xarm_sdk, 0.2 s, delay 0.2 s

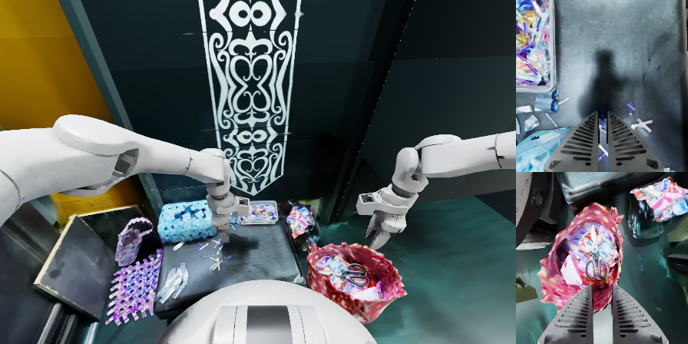R 456 -371 340, 0 0 -100, 99 -13 0, 33. L 526 144 256, -1 0 -100, -100 -6 1, 13. Base. Camera 44 24 971, 78 0 -62, 0 -100 0
right.set_servo_cartesian([456.2, -371.0, 340.5, 179.8, 0.2, 82.4])
right.set_gripper_position(234)
left.set_servo_cartesian([525.6, 143.9, 256.5, 179.7, 0.0, -86.8])
left.set_gripper_position(96)
base.move(0.0, 0.0, 0.0)

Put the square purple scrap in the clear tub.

right.set_servo_cartesian([456.3, -370.7, 340.5, 179.8, 0.1, 82.3])
right.set_gripper_position(253)
left.set_servo_cartesian([527.5, 149.6, 244.3, 180.4, 0.3, -84.5])
left.set_gripper_position(97)
base.move(0.0, -0.1, 0.0)
